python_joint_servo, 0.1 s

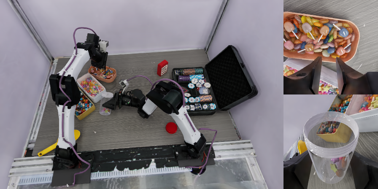R joints 45 130 53 77 -27 44, 289 136 79, 29 96 2, 69 -19 -70, 64. L joints -14 135 129 -53 3 5, 530 167 110, 46 -18 -87, -34 -94 2, 27. Camera -194 -40 894, 54 -2 -84, -7 -100 -2
right.servo_j([0.794, 2.266, 0.931, 1.351, -0.475, 0.774])
right.gripper.move(0.064)
left.servo_j([-0.250, 2.364, 2.247, -0.931, 0.061, 0.082])
left.gripper.move(0.027)

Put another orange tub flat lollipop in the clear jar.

right.gripper.move(0.022)
left.servo_j([-0.217, 2.435, 2.239, -0.733, 0.190, 0.293])
